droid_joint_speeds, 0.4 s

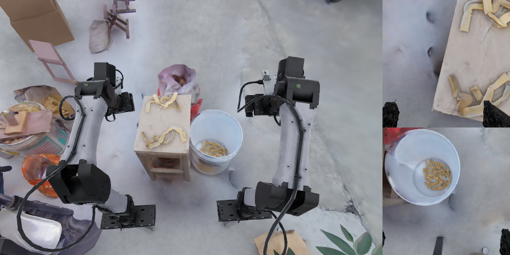R joints -14 78 99 -85 -7 -11, 275 -273 301, 45 2 -89, -2 -100 -3, 94. L joints -1 89 91 -66 -1 -9, 364 229 231, 44 1 -90, 13 -99 5, 68. Camera -126 -10 874, 51 -3 -86, -6 -100 0

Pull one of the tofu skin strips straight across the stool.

[0.00, 0.00, 0.00, 0.00, 0.00, 0.00, 0.00, -0.13, 0.32, 0.08, 0.21, -0.11, -0.26, 0.42]
